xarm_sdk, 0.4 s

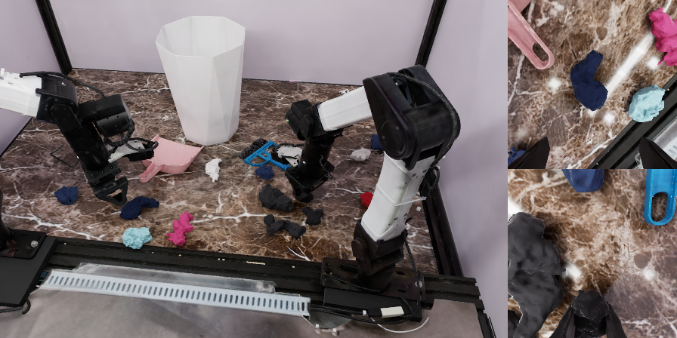R 219 -253 25, 9 12 -99, 76 -65 -1, 26. L 119 162 91, 7 -15 -99, -80 -60 4, 82. Camera -486 -221 767, 72 9 -69, 12 -99 0
right.set_servo_cartesian([218.7, -253.2, 24.8, -179.5, -8.7, 49.1])
right.set_gripper_position(237)
left.set_servo_cartesian([119.1, 161.8, 90.9, 177.9, -9.0, -52.7])
left.set_gripper_position(730)

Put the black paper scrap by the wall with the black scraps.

right.set_servo_cartesian([221.8, -251.5, 20.0, -179.9, -9.5, 49.2])
right.set_gripper_position(174)
left.set_servo_cartesian([128.1, 157.5, 95.5, 180.1, -10.0, -50.6])
left.set_gripper_position(731)
